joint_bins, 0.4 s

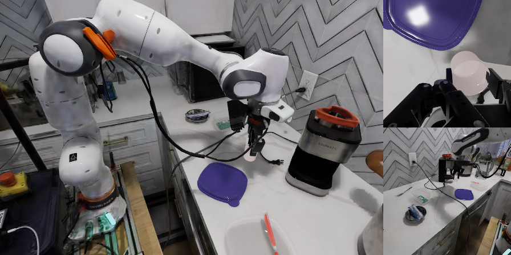R joints -6 3 -15 -114 4 118 8, 538 -190 129, 1 3 -100, 51 86 3, 48. Camera 120 -563 592, 35 74 -57, 90 -44 -2

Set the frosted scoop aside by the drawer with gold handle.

138 147 138 128 133 147 146 104
